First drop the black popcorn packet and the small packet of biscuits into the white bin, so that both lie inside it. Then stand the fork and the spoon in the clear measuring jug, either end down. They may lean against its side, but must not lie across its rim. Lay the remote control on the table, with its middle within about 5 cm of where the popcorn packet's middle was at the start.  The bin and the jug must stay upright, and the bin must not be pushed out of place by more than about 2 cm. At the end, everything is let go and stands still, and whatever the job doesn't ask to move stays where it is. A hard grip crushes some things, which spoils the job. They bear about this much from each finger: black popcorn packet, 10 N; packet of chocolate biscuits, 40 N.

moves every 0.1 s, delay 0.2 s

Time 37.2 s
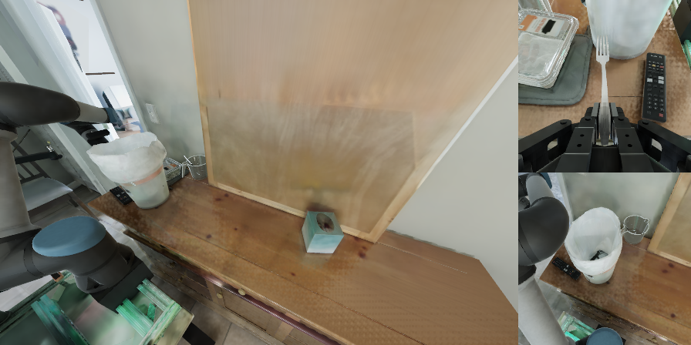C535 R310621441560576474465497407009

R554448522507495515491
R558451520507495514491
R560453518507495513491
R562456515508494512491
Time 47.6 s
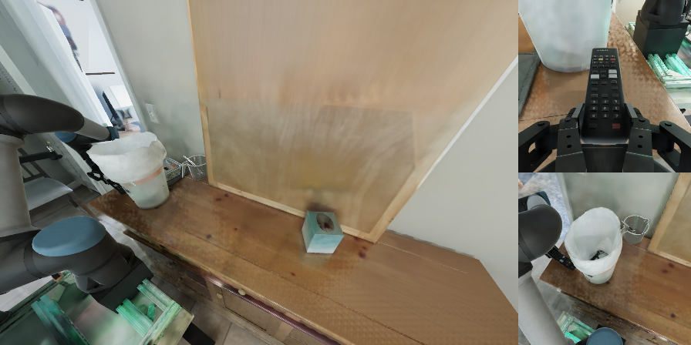C535 R306637421571554455449495414039

R533444554501487521490
R543446551502486520490
R554449543502486518490
R558451539501485517490
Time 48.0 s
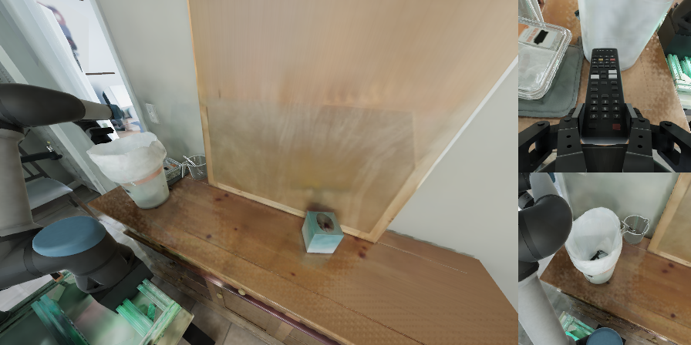C535 R315618440560572465465484408039

R564453532501485514490
R566454528502484513490
R570455521502484511490
R571456516502483510490
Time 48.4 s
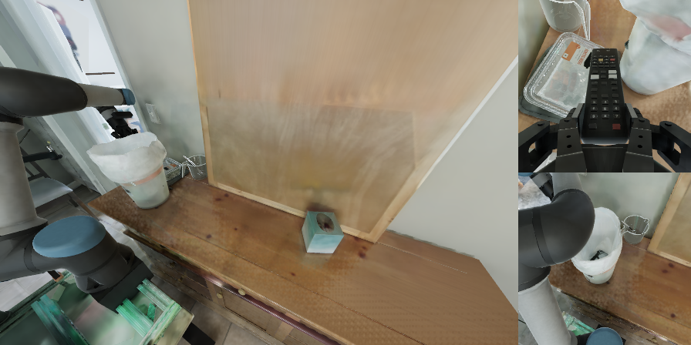C535 R337601453551583476487480403039

R574458505502483508490
R575459497502483507490
R574465482501484506490
R573470473501484505490
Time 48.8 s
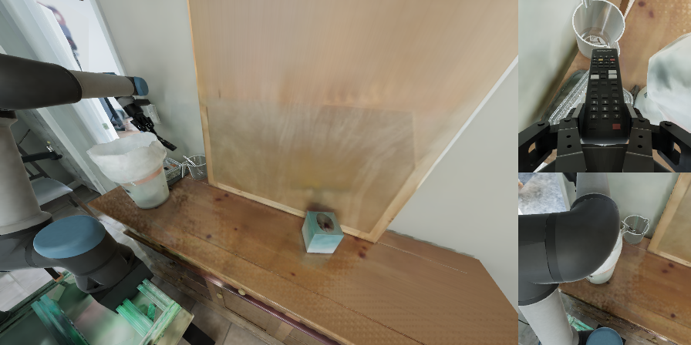C535 R363586457545589488509482402039

R568480457502484504490
R565486450503484504490
R557497439503484503490
R553502436503485503490
